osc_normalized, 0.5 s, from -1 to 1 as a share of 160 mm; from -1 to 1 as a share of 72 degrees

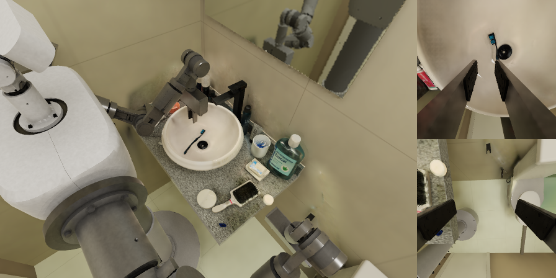R 394 -427 128, 24 1 -97, -3 -100 -2, 94. L 446 193 166, -3 -2 -100, 5 -100 2, 26. Camera 71 -413 955, 37 47 -80, 79 -61 0

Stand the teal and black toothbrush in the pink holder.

[0.000, 0.000, 0.000, 0.000, 0.000, 0.000, -1.00, 0.010, -0.183, -0.225, -0.022, -0.052, 0.197, 0.44]
